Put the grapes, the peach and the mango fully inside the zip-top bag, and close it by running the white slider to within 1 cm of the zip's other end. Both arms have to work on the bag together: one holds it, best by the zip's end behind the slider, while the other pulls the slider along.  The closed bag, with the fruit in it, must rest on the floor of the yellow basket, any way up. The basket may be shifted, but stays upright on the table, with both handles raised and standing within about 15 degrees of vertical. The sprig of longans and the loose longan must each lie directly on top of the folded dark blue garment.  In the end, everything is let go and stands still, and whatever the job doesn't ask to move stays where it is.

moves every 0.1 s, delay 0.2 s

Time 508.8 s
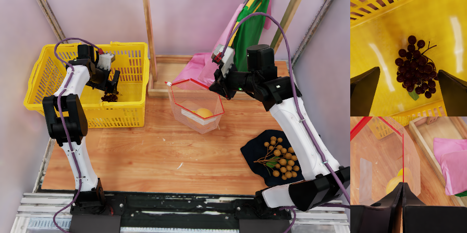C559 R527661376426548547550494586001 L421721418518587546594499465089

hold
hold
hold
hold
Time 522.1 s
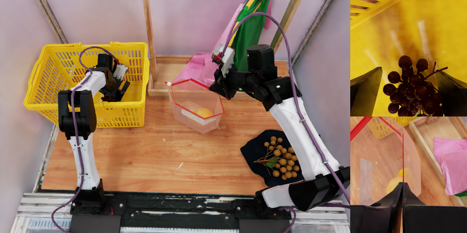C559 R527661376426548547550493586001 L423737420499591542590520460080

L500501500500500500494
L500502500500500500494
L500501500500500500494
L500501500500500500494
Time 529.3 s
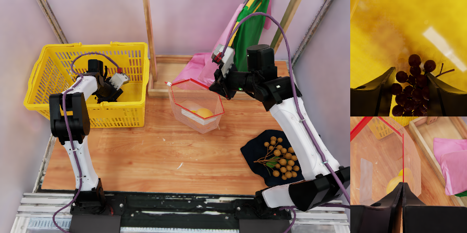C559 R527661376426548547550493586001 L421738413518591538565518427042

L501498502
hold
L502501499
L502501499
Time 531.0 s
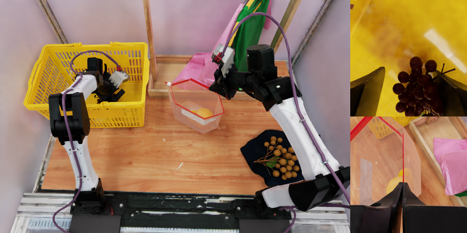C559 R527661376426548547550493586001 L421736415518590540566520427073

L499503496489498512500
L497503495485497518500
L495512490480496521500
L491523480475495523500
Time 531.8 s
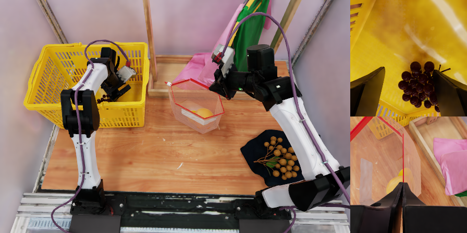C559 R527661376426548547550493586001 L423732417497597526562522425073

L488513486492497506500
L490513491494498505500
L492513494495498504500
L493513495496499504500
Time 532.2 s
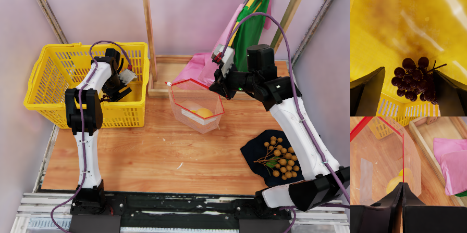C559 R527661376426548547550493586001 L422733414491598518563520424073

L495511496496499503500
L497506497
L498501499
hold
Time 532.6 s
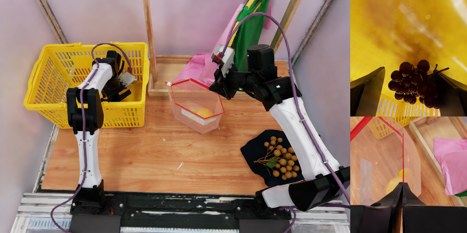C559 R527661376426548547550493586001 L420736412487598514563519424073

L500498502
L501499501
hold
hold
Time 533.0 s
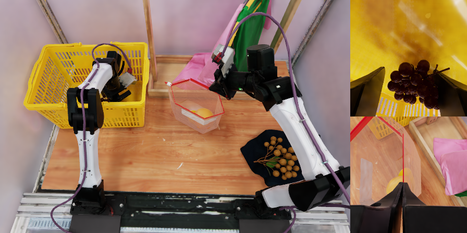C559 R527661376426548547550493586001 L420736412486598513563519424073

L500501500501494499500
L500503501501488499500
L500503501500489499495
L501503501500492500495
L500503497499496500494
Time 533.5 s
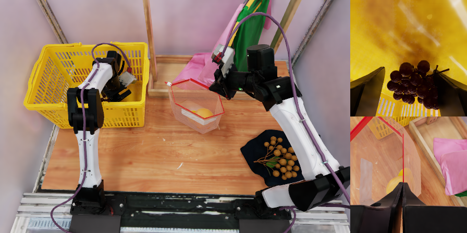C559 R527661376426548547550493586001 L420736413486598513568519429073

L499501496499498500494
L499501497499499500495
L499501498499499500494
L499501498499500501494
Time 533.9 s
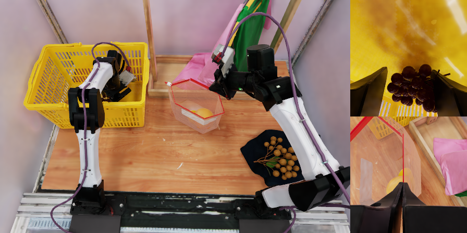C559 R527661376426548547550493586001 L420737413486598513570519431065

L499501499500500501494
L500501499500500500494
L500501499500500500494
L500501499500500500494
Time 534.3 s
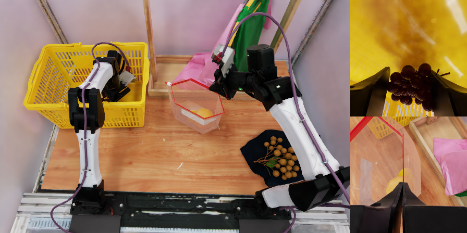C559 R527661376426548547550493586001 L420737412485598512570519431058

L500501499500500500494
L500501499500500500494
L501501499500500500494
L501501498499500499494
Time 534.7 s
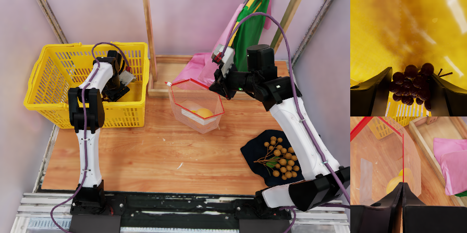C559 R527661376426548547550493586001 L420736413485598512570520431050

L501501498499500499494
L501501498499500499494
L501501498499500499494
L501501498499500499495
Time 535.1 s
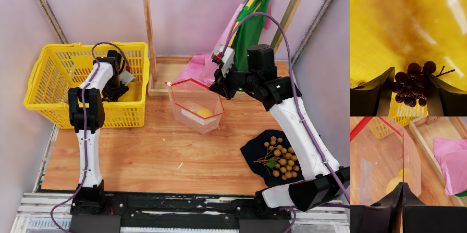C559 R527661376426548547550493586001 L420736413484598513570520431043

L501501498499500499494
L501501498499500499507
L501501498
L501501498
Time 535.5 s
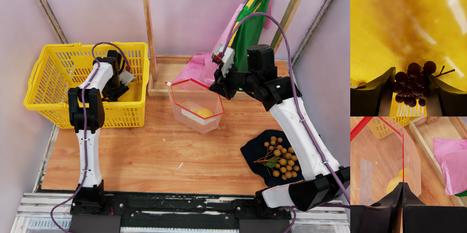C559 R527661376426548547550493586001 L420736413484598513570520431042

L501501498
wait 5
L502484497501500499500
L503467495501501498500
L500447494505501495500
L495427496510502493500
L491429506514501496500
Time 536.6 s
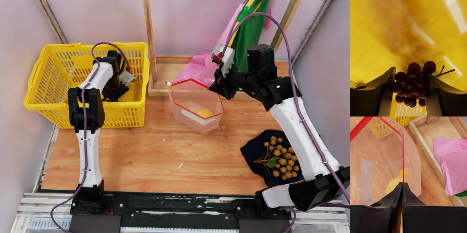C559 R527661376426548547550493586001 L421736411487599510570516431042

L484418511519502494500
L480417512521503492500
L480413512523505489500
L483425512521504492500
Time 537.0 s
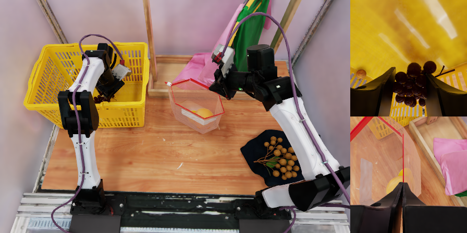C559 R527661376426548547550493586001 L420722408496599515573513432042

L486420512523505492500
L496422510524506490500
L502420508526506488500
L511418506529506486500
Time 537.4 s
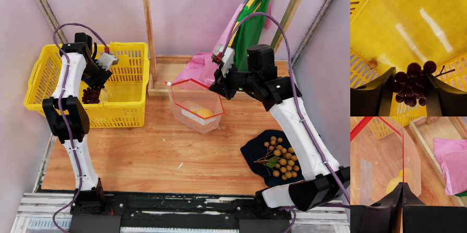C559 R527661376426548547550493586001 L414706409508596528575513435042

L518417505531505486500
L527421504532506485500
L531429505531505484500
L531434507530504483500
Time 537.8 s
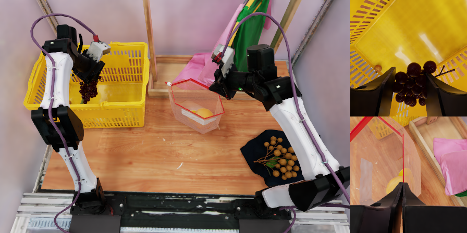C559 R527661376426548547550493586001 L417689407523586545575514435042

L530434509530503483500
L530432509531503483500
L531428509533503483500
L534426506533503483500
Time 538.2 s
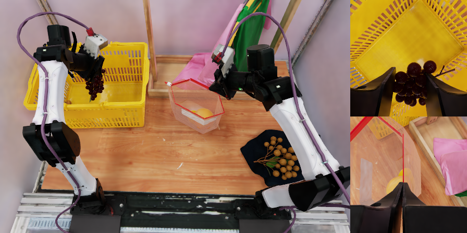C559 R527661376426548547550493586001 L427676405538571559576512436042

L538424504533503483500
L541429500531503485500
L544434497529503486500
L541439496527502488500
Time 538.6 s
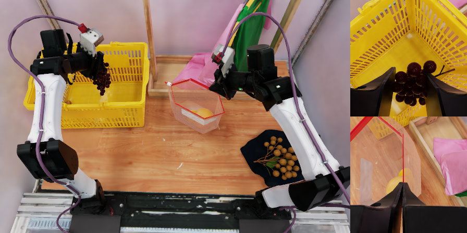C559 R527661376426548547550493586001 L435664403549551571578511438042

L539441495526501489500
L538442494525500490500
L538443492525498490500
L525449497522496493500
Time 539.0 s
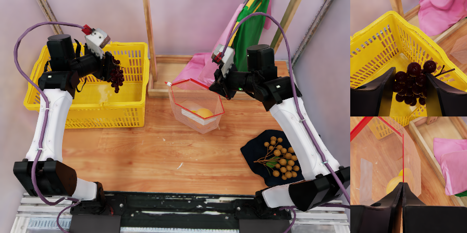C559 R527661376426548547550493586001 L449656398557534574576510436042

L523449496522495493500
L523448495522494492500
L530449490522495491500
L523451492520496492500
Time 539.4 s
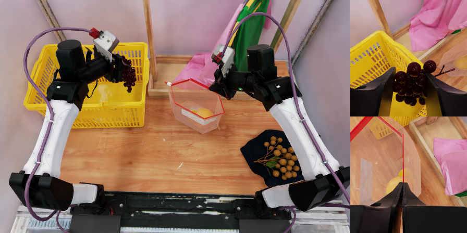C559 R527661376426548547550493586001 L459651394561523576576511436042

L519449490520494492500
L518451488519493491500
L525454482519493491500
L519456486517494492500
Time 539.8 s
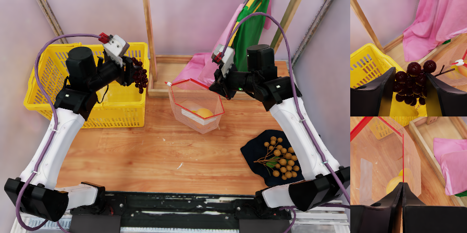C559 R527661376426548547550493586001 L470647389563515576575512435042

L515456485517492492500
L512457484516491492500
L518460477515491492500
L514460481514493492500
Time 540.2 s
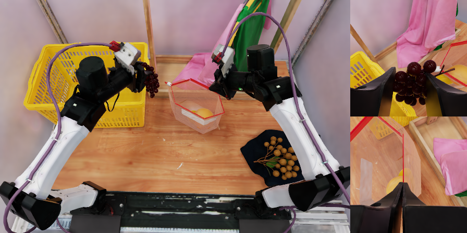C559 R527661376426548547550493586001 L480644381564510576575515435042

L510459483514491491500
L509461483513490491500
L514462479513491491500
L512462481513492491500
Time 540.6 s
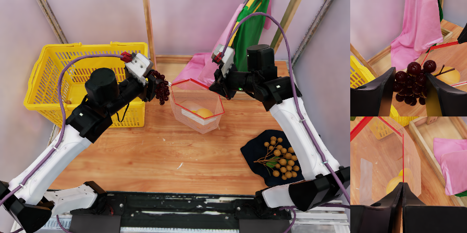C559 R527661376426548547550493586001 L488643373566507575573516434042

L505461488512490490500
L500461492512489490500
L501461491512491490500
L501462492511492490500
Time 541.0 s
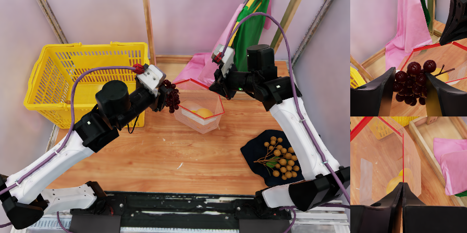C559 R527661376426548547550493586001 L496642364566505575573518434042

L498464495510492490500
L497464497510492490500
L497465498510492490500
L497466498509493490500
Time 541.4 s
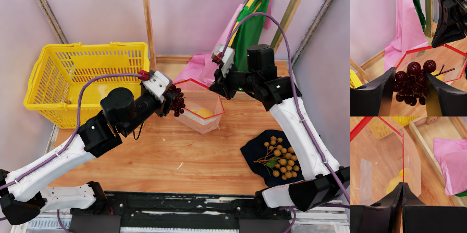C559 R527661376426548547550493586001 L499641361566503575574519435042

L498467497509493490500
L498467497508494490500
L497468499508494491500
L495469502508494491500
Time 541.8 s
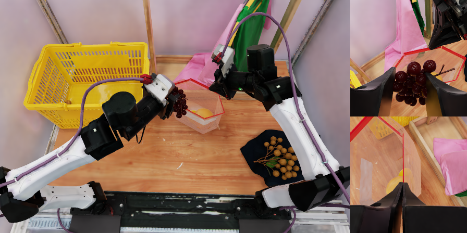C559 R527661376426548547550493586001 L501640359565501576574520436042

L494470504507494491500
L495470504507494491500
L495470503507495491500
L495470503507495491500
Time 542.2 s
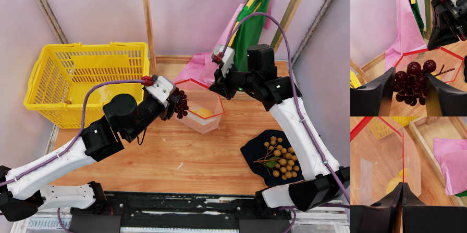C559 R527661376426548547550493586001 L501640358564501577575520437042

L496472503507496491500
L496475503506496492500
L498479501504498494500
L499485500503499496500
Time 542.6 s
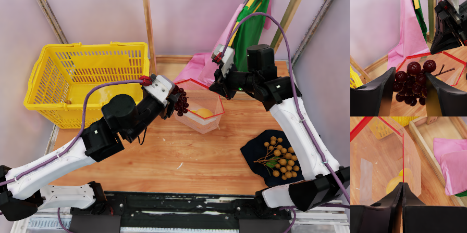C559 R527661376426548547550493586001 L500636359561495579578520441042

L500490500501500497500
L500492499
L500494499
L500497499
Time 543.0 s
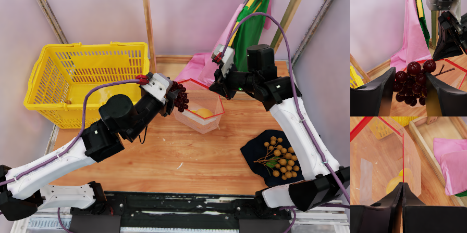C559 R527661376426548547550493586001 L500634359560492580579519442042

hold
L501503500
L501503500
L501503500
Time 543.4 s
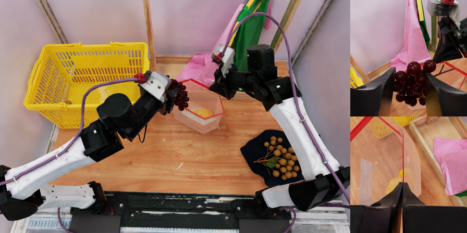C559 R527661376426548547550493586001 L500632359560490580580518442042

L501503500
L500503500
L500502500
L500502500
L500502500
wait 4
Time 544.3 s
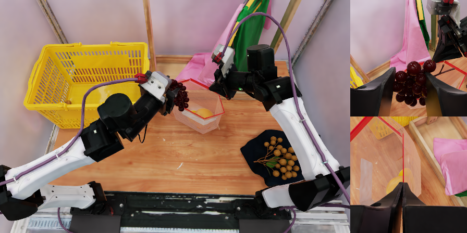C559 R527661376426548547550493586001 L500632359560491580580518442042

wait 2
L507506507504500498500
L513513514507500496500
L519521519510500495500
L521531523511499496500
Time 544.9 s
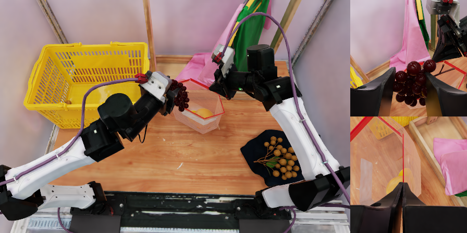C559 R527661376426548547550493586001 L500632359560490579580517442042

L519532520510499497500
L516527516510500496500
L511524512509500495500
L509525510508499495500
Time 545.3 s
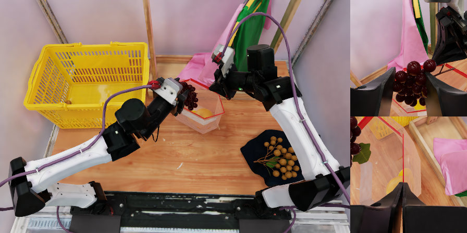C559 R527661376426548547550493586001 L508644366560484578580519443042

L509530509506499497500
L509534508505499498500
L508535507504499499500
L507536507503499499500
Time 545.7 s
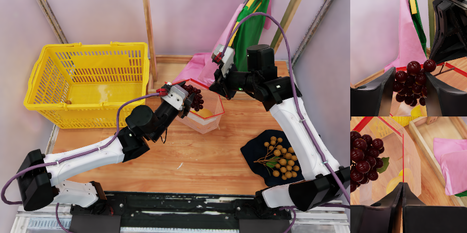C559 R527661376426548547550493586001 L513652368560479577580519443042

L506535507
L505532506
L502524504
L500521504501499500500
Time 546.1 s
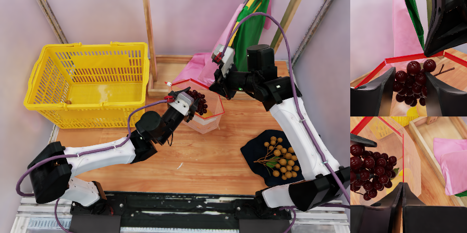C559 R527661376426548547550493586001 L517662371560478577580519443042

L499518503
L499520503
L499522503500499502500
L498522503499499503500
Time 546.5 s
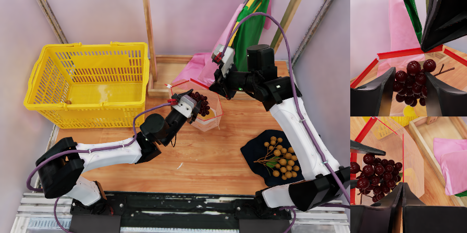C559 R527661376426548547550493586001 L518665372560477577580519443042

L497521502499499503500
L497520502498499503500
L498522503498499503500
L498523503498499503500
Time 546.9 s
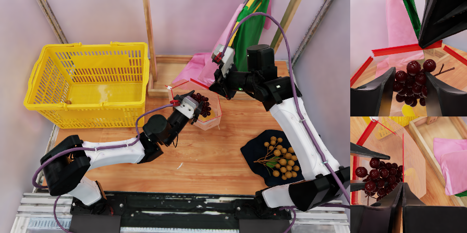C559 R527661376426548547550493586001 L520668373560478577580519443042

L497521503498499503500
L496517502
L494513501
L494512501
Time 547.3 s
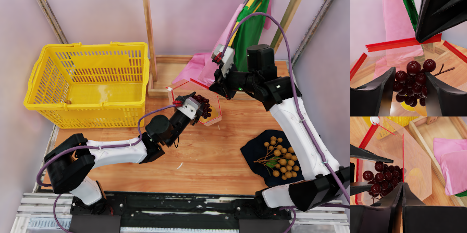C559 R527661376426548547550493586001 L521671373560480577580520443042

L494512501
L494512501
L494511501
L495509501
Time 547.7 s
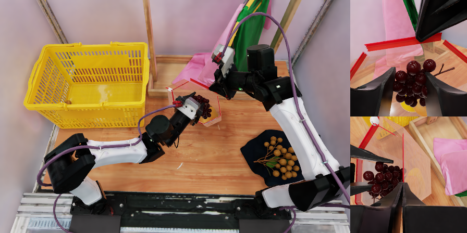C559 R527661376426548547550493586001 L520671373560480577580520443042

L498504500
hold
hold
hold
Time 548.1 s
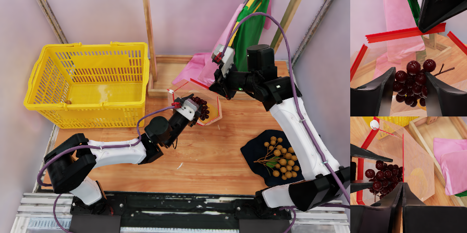C559 R527661376426548547550493586001 L519674373560481578580520443042

hold
hold
L500501500500500500520
L500501500500500500520
L500501500500500500515
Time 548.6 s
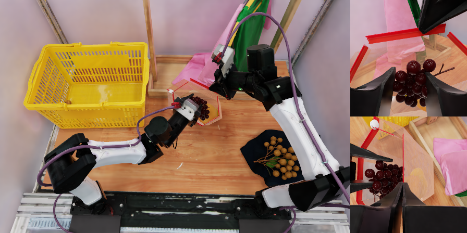C559 R527661376426548547550493586001 L519673373560481578580520444043

L500502500
L500504500
L500504500
L500504500
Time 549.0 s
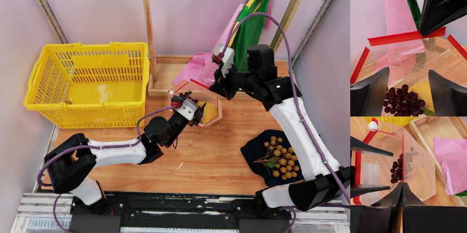C559 R527661375426548547550494586001 L519673373560480578580519443061

L492497489502500499500
L483491478504501498500
L481488477505501497500
R502500503 L472475475507500496500
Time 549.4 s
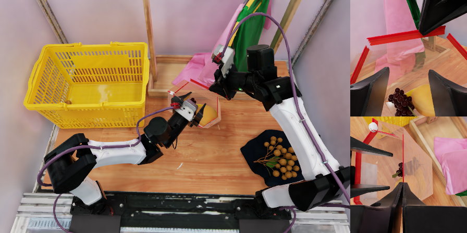C559 R527661375425548546549494587001 L519674372561480577579520442061

R503500504 L470468475508500495500
R503500504 L469476476504501502500
R503499505502502498499 L470485481499502508500
R501498503 L471492494494503515500
